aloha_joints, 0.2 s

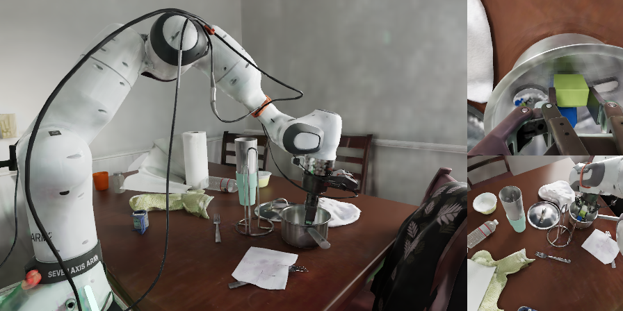R joints -6 37 -16 -101 21 129 -152, 593 -208 49, -6 12 -99, -88 -48 0, 37. Camera -122 -620 443, 69 70 -21, 71 -71 -4
[-0.111, 0.642, -0.279, -1.768, 0.364, 2.252, -2.651, 0.42]

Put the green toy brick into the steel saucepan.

[-0.111, 0.650, -0.276, -1.759, 0.335, 2.272, -2.619, 0.48]
